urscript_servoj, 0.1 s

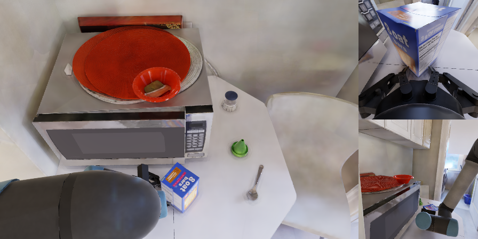R joints -161 -53 123 -158 -138 92, 477 109 23, 22 -71 -67, -95 -30 1, 56. Camera 129 -9 912, 61 11 -78, 18 -98 -1
servoj([-2.8178, -0.9251, 2.1396, -2.7529, -2.4034, 1.6021])
rq_move(87)

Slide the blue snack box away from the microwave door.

servoj([-2.8546, -0.9343, 2.1805, -2.8318, -2.4042, 1.5479])
